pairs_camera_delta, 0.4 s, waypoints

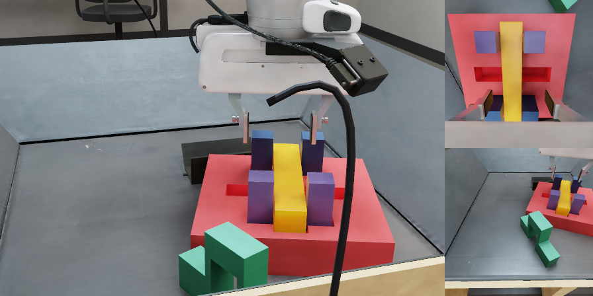R 73 -19 707, 1 92 40, -100 -2 7, 78. Camera 390, 0 -92 -39

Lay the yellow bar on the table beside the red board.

position x=+9 y=-3 z=+0 rotation rx=-0.2 ry=+0.7 rz=+0.8
